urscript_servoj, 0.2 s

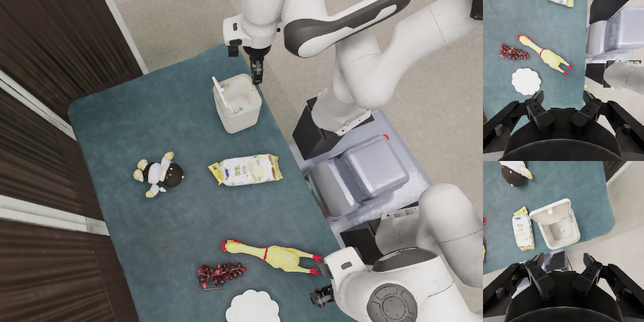R joints -10 -48 -15 -159 -12 112 -42, 274 -383 289, 2 1 -100, -31 -95 -1, 85. L joints 0 -40 0 -155 0 113 44, 326 247 290, -2 1 -100, -100 0 2, 85. Camera 517 83 1141, -11 -25 -96, -92 38 1
servoj([-0.1673, -0.8431, -0.2666, -2.7723, -0.2013, 1.9547, -0.7365]) # right
rq_move(1) # right
servoj([-0.0084, -0.7002, -0.0034, -2.6967, 0.0054, 1.9778, 0.7705]) # left
rq_move(0) # left

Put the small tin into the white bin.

servoj([-0.1798, -0.8325, -0.2640, -2.7773, -0.2150, 1.9589, -0.7376]) # right
